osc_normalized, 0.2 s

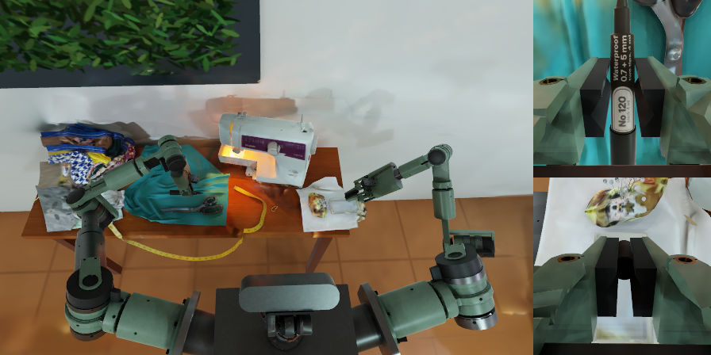R 425 -301 147, -1 64 -77, 100 2 0, 7. L 502 317 80, 0 -1 -100, -100 4 0, 15. Camera -100 42 1231, 49 -3 -87, -4 -100 1

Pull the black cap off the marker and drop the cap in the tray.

[-0.006, -0.057, -0.173, 0.003, 0.004, 0.003, 1.00, 0.017, 0.065, -0.127, 0.038, -0.018, 0.002, 1.00]
